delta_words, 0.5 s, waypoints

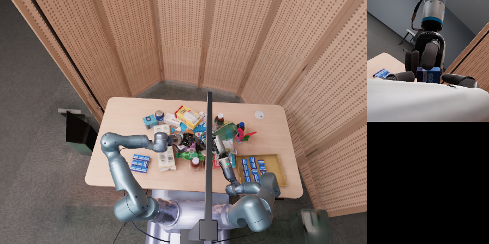R 108 1013 478, -99 -11 4, 10 -62 78, 42, tips -27 92 114, -46 131 134, -46 75 91, -54 66 71, -70 68 55. L 97 1016 481, 99 11 -4, -6 78 62, 33, tips -4 93 118, 12 124 139, 18 75 88, 38 80 89, 57 85 83. Camera 1308, 0 86 51, 100 -1 0

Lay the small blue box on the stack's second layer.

R right 148 down 21 away 7 tipnear 19 cw 23 tipright 9 open 7t500500500i500499500 L left 111 down 2 away 22 tipaway 14 cw 8 tipleft 20 close 20t500500501i500501500
